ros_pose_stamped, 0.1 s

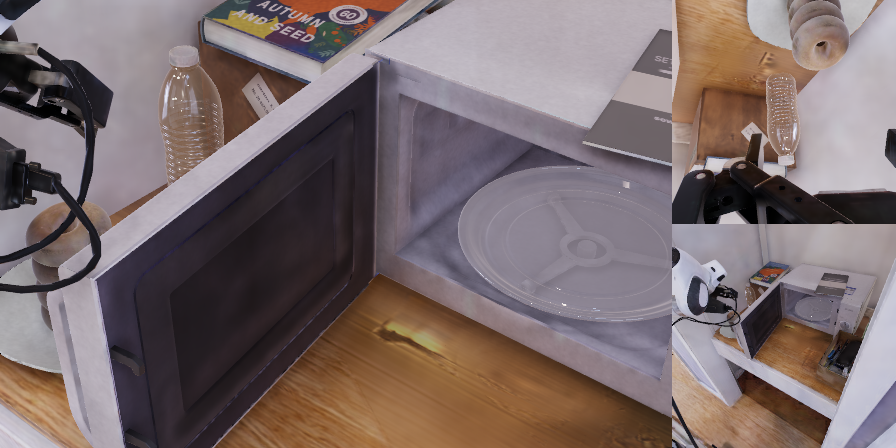R 546 258 255, 60 29 -75, -39 92 4, 88. Camera 117 -334 641, 66 48 -57, 59 -81 0
pose: {position: {x: 0.5458, y: 0.2585, z: 0.2548}, orientation: {x: -0.180, y: 0.918, z: 0.089, w: 0.342}}
gripper: {position: 0.0880}

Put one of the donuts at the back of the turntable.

pose: {position: {x: 0.5575, y: 0.2809, z: 0.2316}, orientation: {x: -0.175, y: 0.911, z: 0.071, w: 0.366}}
gripper: {position: 0.0875}
